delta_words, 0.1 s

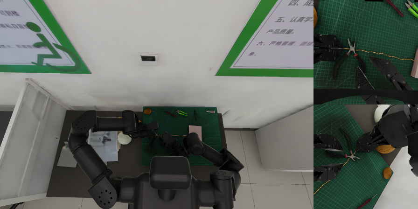R 49 1169 223, -41 82 40, 71 0 71, 35. L -37 1200 258, 28 96 4, 14 0 -99, 0. Camera 1221, 0 92 39, 100 -1 0

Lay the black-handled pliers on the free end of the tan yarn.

R right 27 up 20 away 11 cw 4 tipleft 1 open 5 L right 0 tipaway 0
